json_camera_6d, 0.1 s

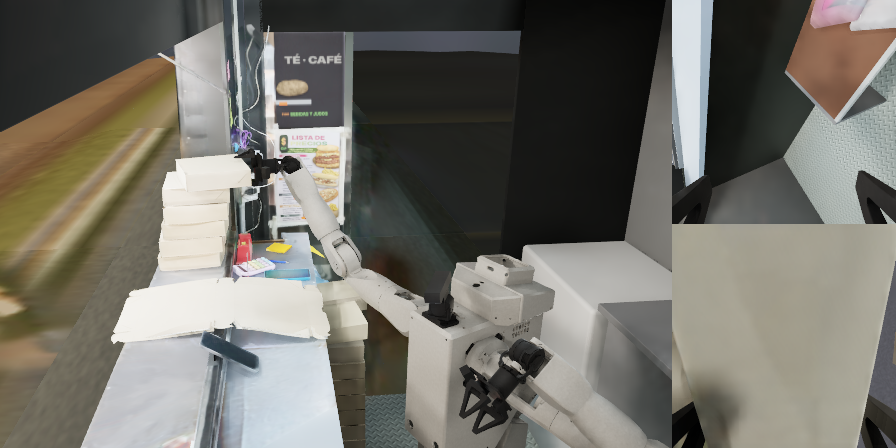R -374 -208 2336, -93 12 -35, 1 -94 -34, 89. L 318 465 1451, -68 71 -18, 49 62 62, 89. Base. Head -52 9. Camera 980, 0 -94 -34
{"right": {"position": [-0.374, -0.208, 2.336], "rotation": [0.369, 0.315, -0.874, 0.007, -0.942, -0.336], "gripper": 0.089}, "left": {"position": [0.318, 0.465, 1.451], "rotation": [-0.547, -0.335, 0.767, 0.486, 0.619, 0.617], "gripper": 0.089}, "base": [0.000, 0.000, 0.000], "head": [-0.910, 0.159]}

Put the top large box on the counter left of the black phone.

{"right": {"position": [-0.375, -0.208, 2.335], "rotation": [0.369, 0.315, -0.874, 0.007, -0.942, -0.336], "gripper": 0.084}, "left": {"position": [0.312, 0.462, 1.452], "rotation": [-0.532, -0.349, 0.772, 0.473, 0.634, 0.612], "gripper": 0.089}, "base": [0.000, 0.000, 0.000], "head": [-0.910, 0.160]}
